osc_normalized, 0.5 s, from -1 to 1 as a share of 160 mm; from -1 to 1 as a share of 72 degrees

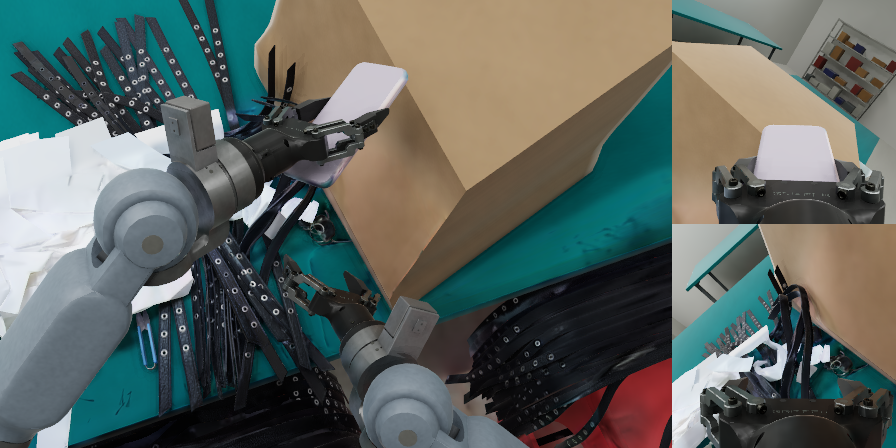R 557 28 195, 78 35 -52, -2 -81 -58, 96. L 665 -27 418, 64 -70 -32, -53 -70 48, 83. Camera 180 3 1125, 43 0 -90, -1 -100 0

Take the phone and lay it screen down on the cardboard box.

[0.157, 0.030, -0.517, -0.418, 0.020, 0.011, -0.88, 0.566, -0.693, -0.063, 0.257, -0.135, -0.088, -0.32]
